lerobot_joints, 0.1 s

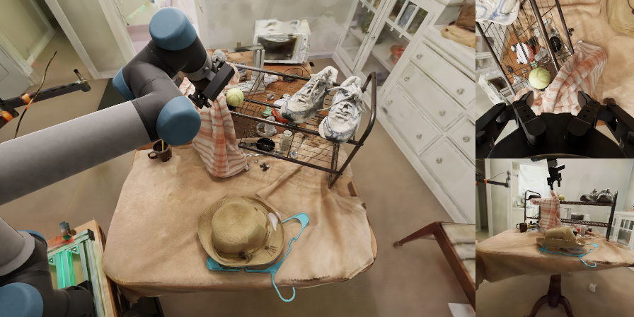R joints -175 -75 78 -119 -74 -281, 674 259 418, 40 31 -86, -84 -25 -48, 78. Camera 456 -267 849, 29 51 -81, 87 -49 -1
{"j1.pos": -175.3, "j2.pos": -75.3, "j3.pos": 78.2, "j4.pos": -118.8, "j5.pos": -73.9, "j6.pos": -281.0, "grip.pos": 92}

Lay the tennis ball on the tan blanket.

{"j1.pos": -174.3, "j2.pos": -63.6, "j3.pos": 57.8, "j4.pos": -101.9, "j5.pos": -74.7, "j6.pos": -303.8, "grip.pos": 92}
